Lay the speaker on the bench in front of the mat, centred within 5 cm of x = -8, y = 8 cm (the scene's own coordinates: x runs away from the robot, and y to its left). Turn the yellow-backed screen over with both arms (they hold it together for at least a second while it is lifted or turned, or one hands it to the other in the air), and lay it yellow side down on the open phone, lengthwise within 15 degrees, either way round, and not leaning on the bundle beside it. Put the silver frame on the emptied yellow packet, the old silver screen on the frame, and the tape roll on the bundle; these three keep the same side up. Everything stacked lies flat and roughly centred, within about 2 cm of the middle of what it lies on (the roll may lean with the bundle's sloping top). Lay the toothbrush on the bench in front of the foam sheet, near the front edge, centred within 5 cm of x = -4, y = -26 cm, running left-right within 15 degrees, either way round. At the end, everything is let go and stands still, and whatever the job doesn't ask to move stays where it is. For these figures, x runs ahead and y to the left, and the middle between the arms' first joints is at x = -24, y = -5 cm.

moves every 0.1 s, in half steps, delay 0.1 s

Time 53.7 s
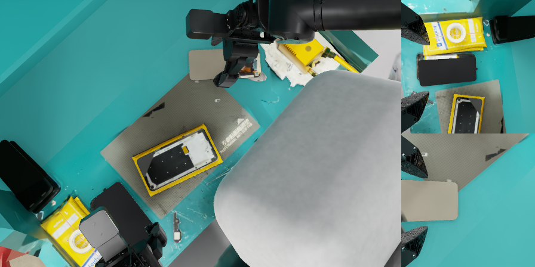C581 R510793335466594495496504600079e596681319 L469764240480594529583500556077e471677145

R501500498500500500473
R501500498500500500473
R499500497500500500479
R507502500501500498489
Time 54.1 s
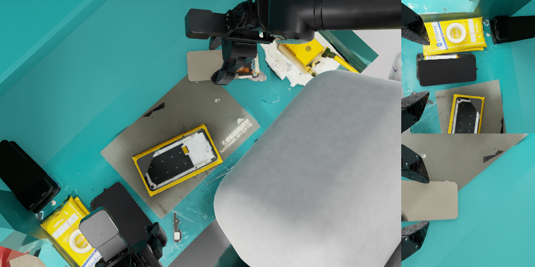C581 R509792334465594495495504600061e596681319 L469764240480594529583500556077e471677145

R510506499499500497495
R511506498
R510506499
R508506498
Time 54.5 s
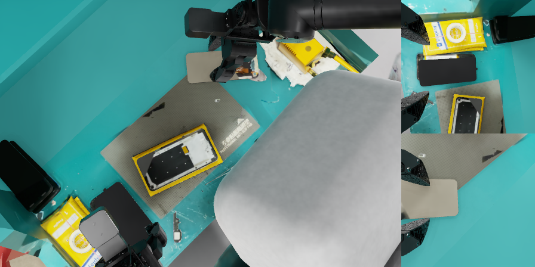C581 R509791335465594495495504600055e596681320 L469764240480594529583500556077e471677145

R509506497
R509506497
R509506497
R509506497
R509506497
R509506497
R509506497
R509506497
R509506497
R509504497501500498524
R509504497501500498524
R506500494500498500518
R495492497502498501507
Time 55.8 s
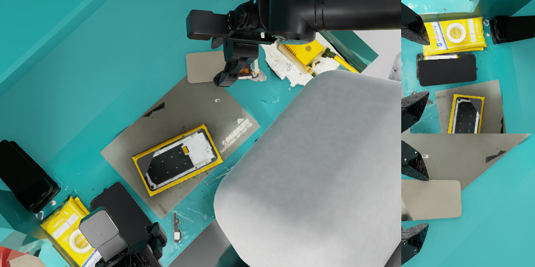C581 R510792334466594495495504600074e596681319 L469764240480594529583500556077e471677145

R493492496503496499500
R492494495503494499500
R489494495
R492496497
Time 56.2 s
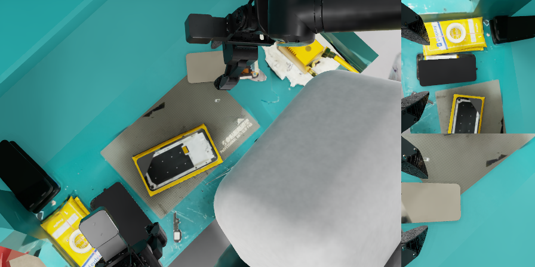C581 R510792332467594495492503600078e596681320 L469764240480594529583500556077e471677145

R494496501
R496496502
R496496502
R496496502
R496498502
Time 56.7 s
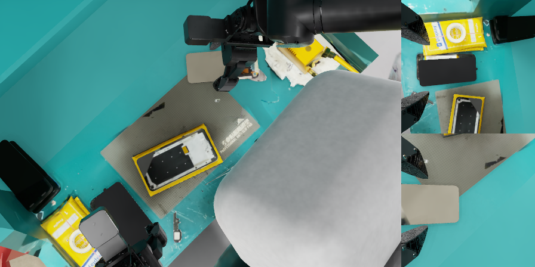C581 R509791332467594494492503600078e596681320 L469764240480594529583500556077e471677145

R498498503
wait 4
R497502501
R494504501
R493506503
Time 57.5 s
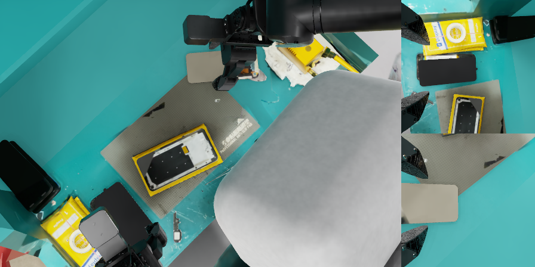C581 R509791332466594495492503600078e595681320 L469764240480594529583500556077e471677145

R496506502
R497508501
R497506501
R498506499
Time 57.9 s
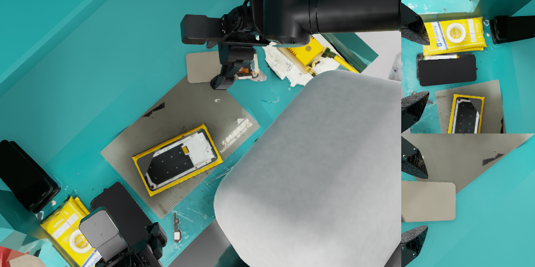C581 R508792333466594495492502600078e594681319 L469764240480594529583500556077e471677145

R500508500
R501510498
R502512497
R503512495
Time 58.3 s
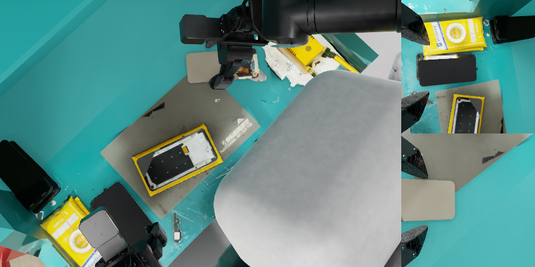C581 R507793334466594495492502600078e593681319 L469764240480594529583500556077e471677145

R504512493
R500500500500500500500
R500500500
hold
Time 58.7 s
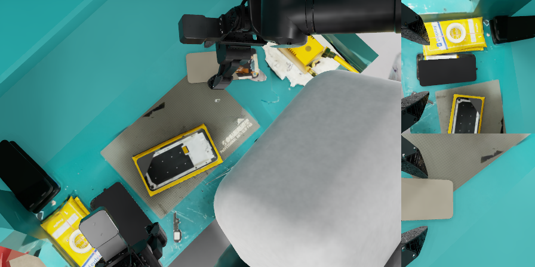C581 R506794334466594495492502600079e593682319 L469764240480594529583500556077e471677145

hold
hold
R500500500500500500474
R500500500500500500474
R504502500500500500478
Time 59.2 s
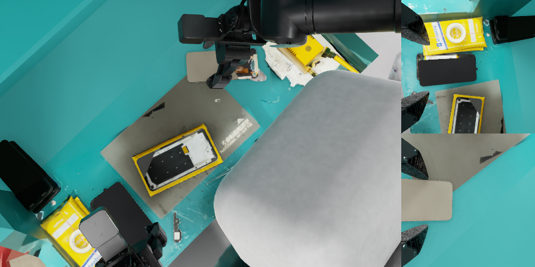C581 R506793334465594495492502600072e593682319 L469764240480594529583500556077e471677145

R509506501501500498484
R508506498501500498484
R508506498499500497484
R508506498
R508506498
